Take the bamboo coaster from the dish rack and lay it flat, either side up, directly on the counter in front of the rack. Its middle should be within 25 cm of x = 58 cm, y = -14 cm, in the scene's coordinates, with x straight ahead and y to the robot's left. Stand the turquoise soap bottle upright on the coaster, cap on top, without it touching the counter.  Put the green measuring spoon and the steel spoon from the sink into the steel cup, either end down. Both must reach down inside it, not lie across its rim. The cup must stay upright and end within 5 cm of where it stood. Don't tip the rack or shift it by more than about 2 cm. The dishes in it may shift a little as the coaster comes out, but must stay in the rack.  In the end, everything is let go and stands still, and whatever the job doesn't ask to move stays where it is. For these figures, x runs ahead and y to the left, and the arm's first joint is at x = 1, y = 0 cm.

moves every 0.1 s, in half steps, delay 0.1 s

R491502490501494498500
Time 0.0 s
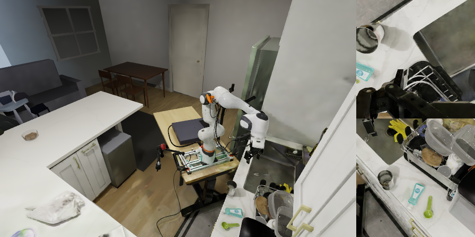C532 R626717453504599489590501543088e570650567

R481502478501490496500
R461510449501482489492
R448516431500474485492
R438524420502470483491
R441524421502468483500
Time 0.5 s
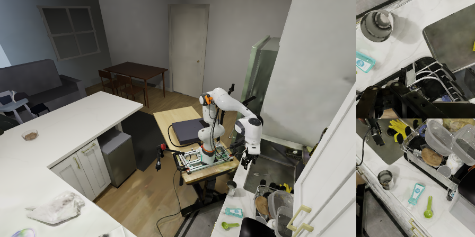C532 R615720440515599492580493559079e569650560

R449524427499466482495
R447526428497466482500
R448528431497468480495
R450528433497468480500
R451530435495468481500
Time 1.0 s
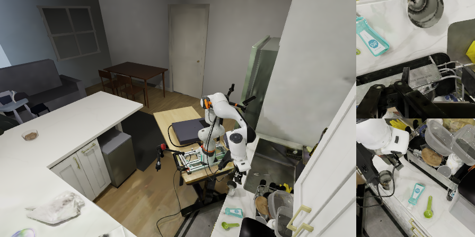C532 R602727423530595496559484579072e571650544

R451532435493468481500
R453534434492468479495
R450536433492468479495
R447540430490468478493
R447542430489468476500
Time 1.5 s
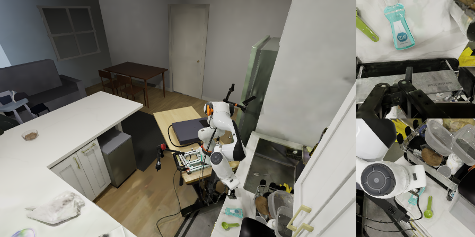C532 R587739405549587501527484595065e574658519

R444548426487468477495
R443552422487468477500
R448556423485470477500
R446558426485472477500
R459550441489480482500
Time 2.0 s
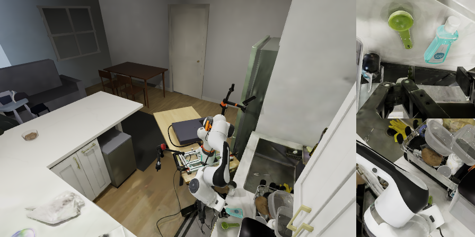C532 R573753388564577506499493600060e570675494

R471542454492484486500
R488526472493490491500
R493518483495494495500
R498504494
R501496498
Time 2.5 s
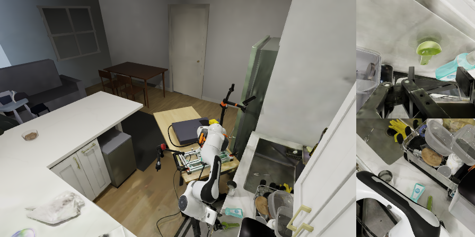C532 R567762380570571509488500599060e561691483

hold
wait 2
R508512500
R513526501
R517538502
R515534502
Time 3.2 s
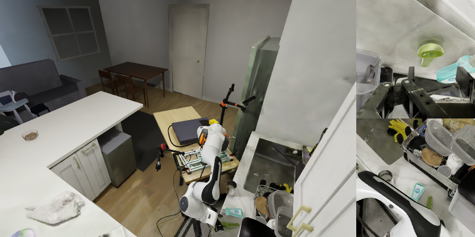C532 R569765380570571509488500599060e562691482

R513526501
R508516500
R506514500
R506512500
R506514500
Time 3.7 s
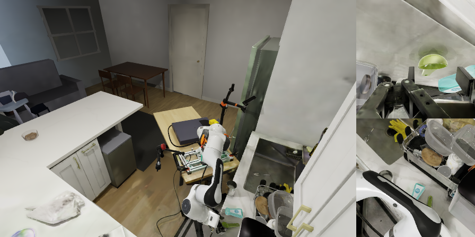C532 R572771380570571509488500599060e564692482

R506514498
R506512498
R504510499
R504508499
R502506499499500498460
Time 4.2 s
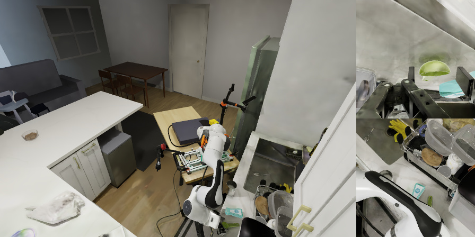C532 R573774380570571509488500599060e564692482

R502506499499500498460
R502504499500500500460
R500500500500500500460
R500500500500500500460
R500500500500500500460
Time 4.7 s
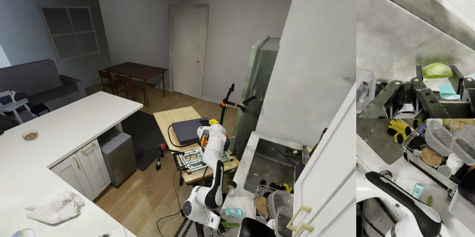C532 R573774380570571509488500599042e564692482

R500500500500500500460
R500488500
R500474500
R503438510503500512490
R505414519506500523490
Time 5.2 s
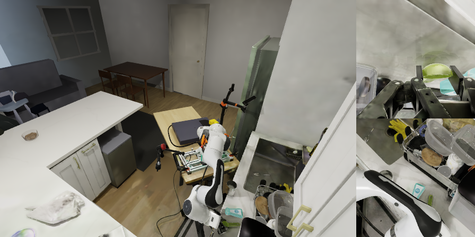C532 R573769380569572509489499599042e567688485

R519406538507502540490
R527418553507502548490
R529436560506504552490
R527440559506506552490
R521450561506506552490
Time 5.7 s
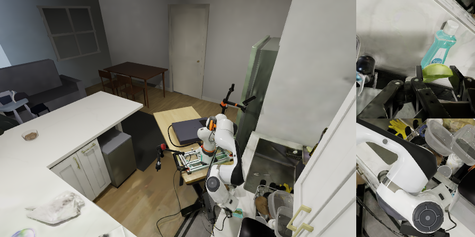C532 R579747392533593513494489599042e578670500

R523452560506506552490
R525456560504506553490
R522456558500506554490
R523460562500504552490
R524462566500504552490
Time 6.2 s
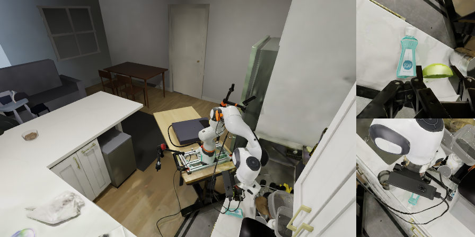C532 R586734408486598515505486599042e586659516

R526464570498506554490
R530464571497506555490
R533470576496506553490
R532476578495504551490
R529488569495502543490
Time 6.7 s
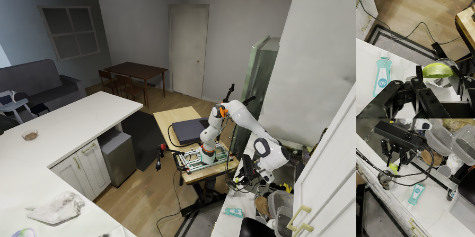C532 R595726427442580514515494599041e590655525

R525496560495502535490
R509504533496502522490
R503508518497500513490
R497504505
hold
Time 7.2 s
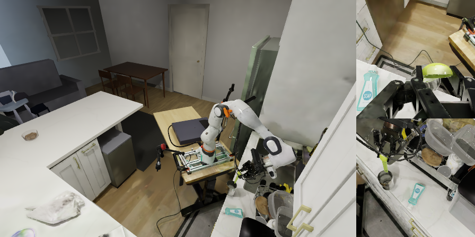C532 R598727435428569512516500599041e592655528

hold
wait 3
R496518501
R494536502
R492558500
R489564499
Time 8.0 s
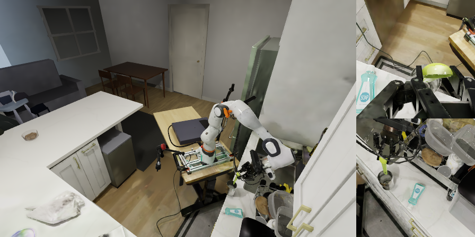C532 R597731436428568512516500599041e592655528

R489566499
R490566501
R492556502
R492550502
R496530499
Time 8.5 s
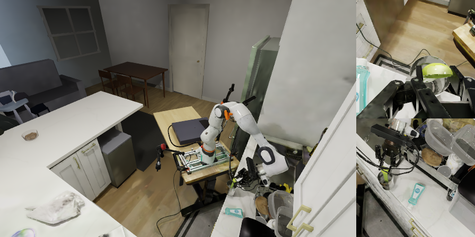C532 R594747436428568512516500599041e593656526

R498518499
R499506498500502500515
R500506500500502500515
R502504499500500500515
R502502499499500498509
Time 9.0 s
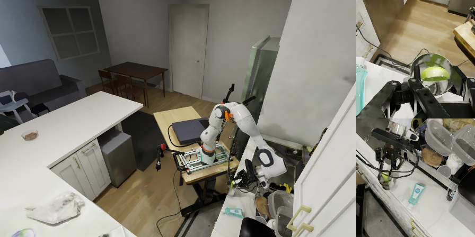C532 R594750436428568512517500599055e594656525

hold
hold
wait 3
R506492498
R510482499
R522460498
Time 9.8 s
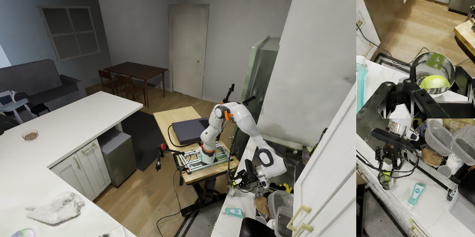C532 R595749436428569512517500599057e593656526

R531444498
R547442481484490500490
R555450466465482499490
R555472460451476497486
R549486459451474495493
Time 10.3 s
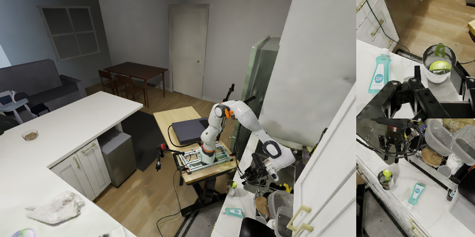C532 R606736430429570493508518598045e592654530

R545498454450472493489
R548498456450474491494
R548496458451474489490
R546496456451474489494
R546500456455474488490
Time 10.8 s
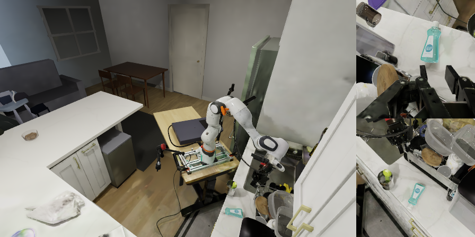C532 R621734417444560442489563577027e584651537

R546502456459474488495
R538502458468478488500
R532502464473484491500
R520502476482490495500
R510504485491494496500
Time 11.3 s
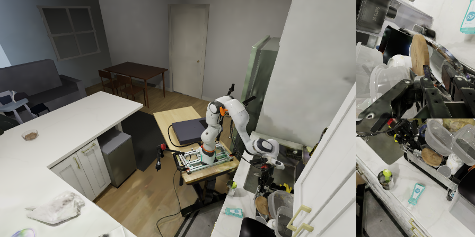C532 R631735408461545420484583554022e583651538

R502502493
R499498496
hold
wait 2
R497500490496502493500
R495502481494506485500
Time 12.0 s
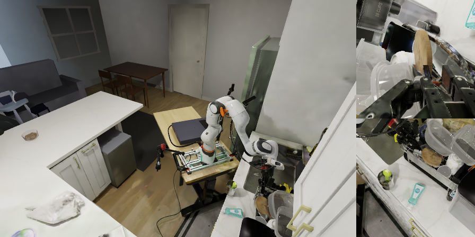C532 R631735407463545419487584552022e584651537

R493508473497504488500
R494510471
R496508476499500498500
R497504480
R496504485
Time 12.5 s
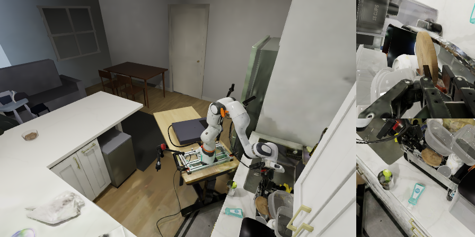C532 R629737402464546419493586551022e586652535

R498504484
R499504488
R499502488
R497502490
R500502494496494507495
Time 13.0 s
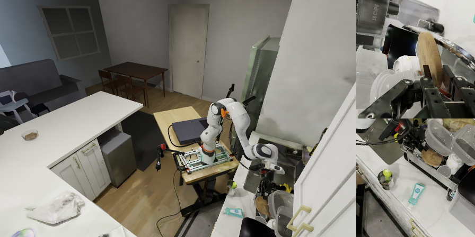C532 R628737399464546419493586551022e587652533

R501502498492488515495
R502502501490490515493
R501498502491492513500
R502498499494494508483
R500500500495496505486
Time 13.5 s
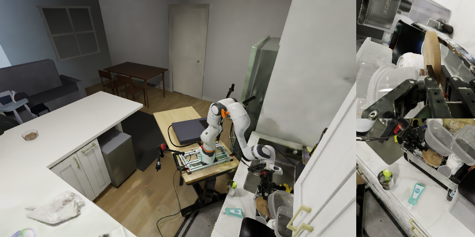C532 R629738399466537413479587545013e587652533

R499498498499498502489
R498498501501500502491
R500498500500500500491
R500500500500500500491
R499500498
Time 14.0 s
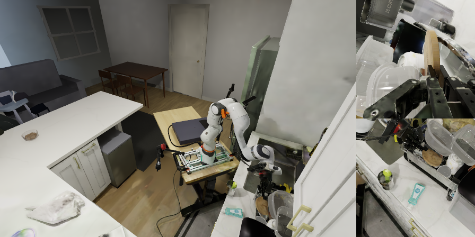C532 R629738399467535413477587544010e587652534

R494496502
R490492503
R479484508
R470480512
R468476511
R470474510
R477468506
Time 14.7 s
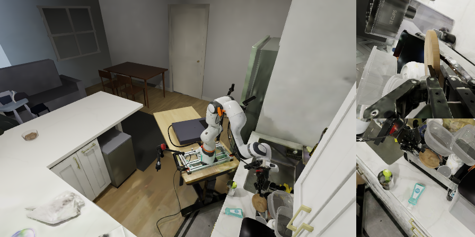C532 R622732401467535412478587543010e579651539

R478464504
R466452518507494496491
R449444533517490493491
R436456561526482489491
R439482579530480488491
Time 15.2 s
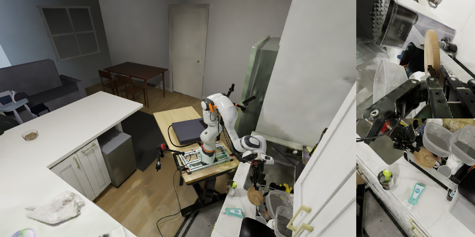C532 R611719407475545414478584550010e565650550

R459522586533478485491
R473534584533478485491
R500560575535474484491
R517578568537474484491
R540592547534474482491
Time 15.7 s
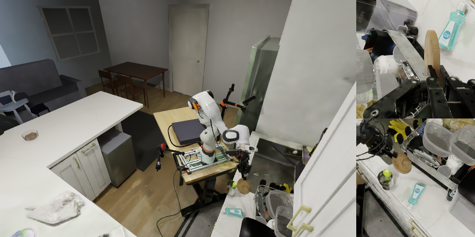C532 R606728427497568427477571567010e545655565

R552594531533474483491
R547586514525480485491
R538574504520486488491
R520544499509492493491
R512528499505494496491
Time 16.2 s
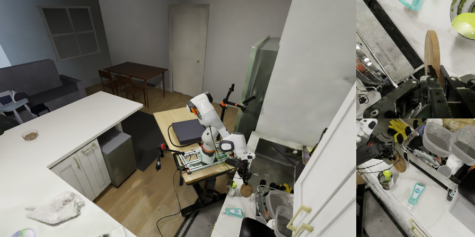C532 R617751433519583447472556578010e543655554

R501508498
R501504498
hold
hold
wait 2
R500512500
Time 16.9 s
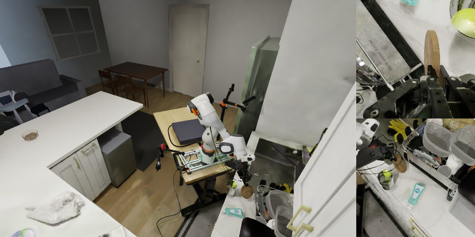C532 R617752433520583448471556578010e544655552

R500524500
R498532501
R498530501
R498518501
R498510501
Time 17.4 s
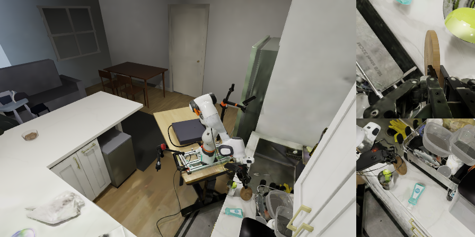C532 R617759433520583448471556578010e548653549

R498502501500500500519
R498502501500500500519
R500504500500500500518
R499504502500500500510
R495520512
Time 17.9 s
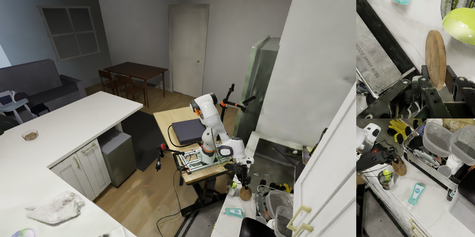C532 R617759433520583448471556578028e550653548

R493534519
R492542523
R493538521
R491536521
R490538524
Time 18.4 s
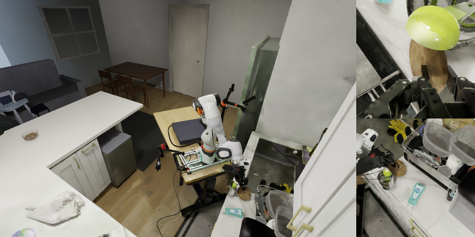C532 R615769438520583448471556578028e557651547

R492530523
R492520523
R490506524
R489500526
R495498518
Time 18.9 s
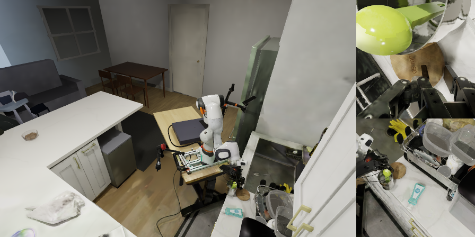C532 R613773444520583448471556578028e562650546

R496498507
hold
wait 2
R499496504
R498490507
R494468516
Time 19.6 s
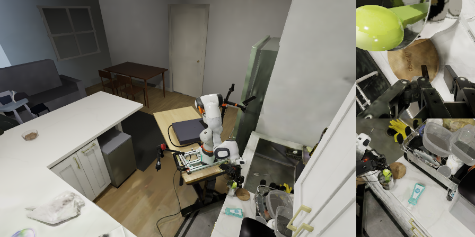C532 R612772445520583448471556578028e555652552

R490452524502502499500
R486432525508506500500
R484422517512506499500
R481412497518508497509
R474410482520510497509
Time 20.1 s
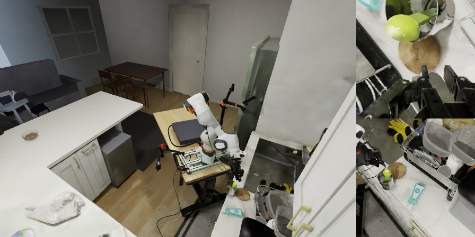C532 R609756448519585451476552582029e536659565

R466418453524514497514
R463426433529516498507
R457456412529516498513
R458476402529518498507
R458508400529518500512
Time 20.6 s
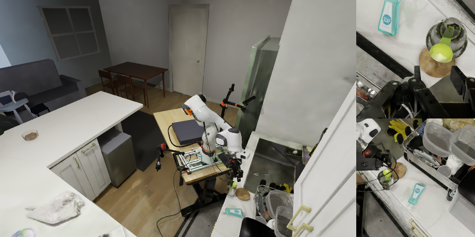C532 R598739433515594469490532594049e533661557

R460518399527518501506
R467528412523516502511
R471534425519514501506
R479536446515510500506
R483532453511506501500e550506441
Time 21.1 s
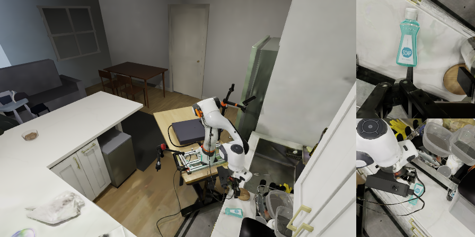C532 R589746410511599488506511599063e553655531

R485538463511508501500e497522438
R481546460513508501500
R480556464513508501500
R483558467511508501500
R491540482507506502500
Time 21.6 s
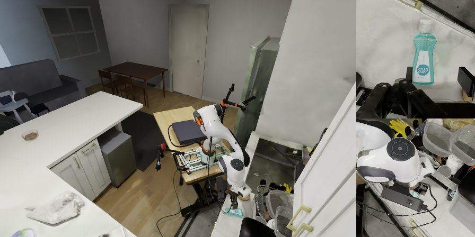C532 R585757402510599497512502599064e553660518

R498528492
R498510499
R498506499
R499504498
R498504501
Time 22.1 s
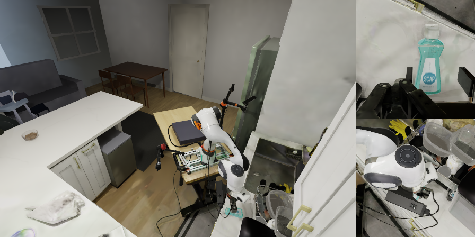C532 R585761400509600499514500599064e551664513

R498504501
R498504499
hold
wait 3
R500516500
R500530500
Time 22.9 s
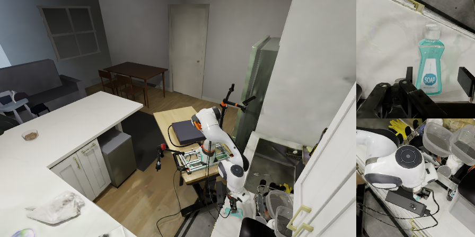C532 R585762400509600499514500599064e550664512

R504544499
R501540498
R502530499
R502518499
R502514499
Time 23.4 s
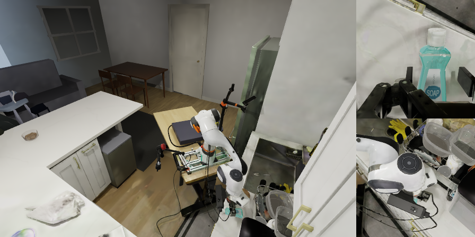C532 R585771400509600499514500599064e548667509

R500516500
R500518500
R500516500
R502514499
R502512499
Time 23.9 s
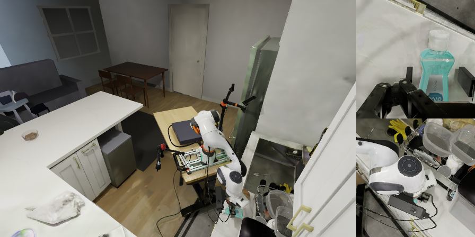C532 R585774400509600499514500599064e548668508

R501510498
R499506498501500502460
R500504500501500502460
R500502500500500500460
R498500501500500500460
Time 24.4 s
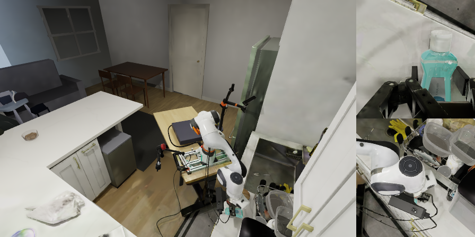C532 R586776400508600499514500599043e548668507

R498500501500500500460
R501500502500500500463
R501500502500500500464
R501486502500500500464
R501472502
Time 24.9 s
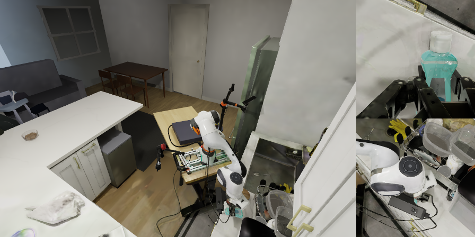C532 R586776399508600499514500599036e550666510

R504440507491490507490
R510418514481478514490
R524418533476466519490
R531430545479458520490
R527450538488464516490e562460572
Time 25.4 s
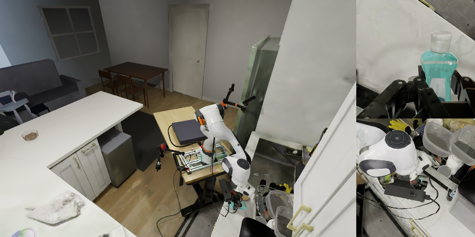C532 R589759403499599486493514599036e557658520

R519462530495470512490e528480548
R523462531496466509490
R523460539495460512490
R538460548487454520490
R538462548482454524490
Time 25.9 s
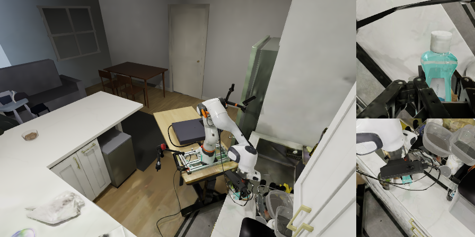C532 R599747413492597476452518586036e559653534

R530476541473464528490
R527484536467470530490
R525490530462474533490
R521494531461478532490
R518496526458482535490
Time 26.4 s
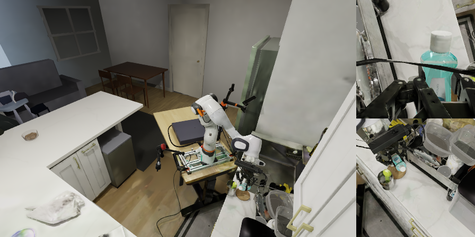C532 R606743422477580445424520561036e552653544

R520498526458486535490
R517504524455490539490
R521508523454490542490
R520516521454492542490
R517520518455494541490
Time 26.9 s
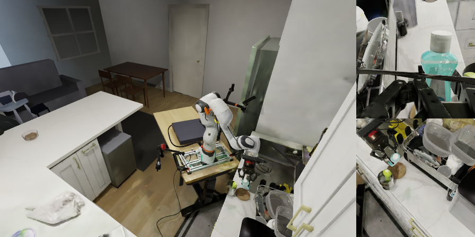C532 R612745429463540416411510544036e563651546

R511522511462498535490
R510526508468498527490
R504516501480500518490
R499508498488500510490
hold
